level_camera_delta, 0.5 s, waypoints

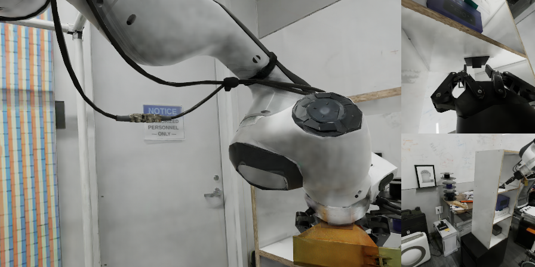R 254 207 512, 34 69 64, -88 -1 48, 58. Camera 238, 0 -4 100, 100 7 0

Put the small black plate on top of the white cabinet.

R503505504499499499500
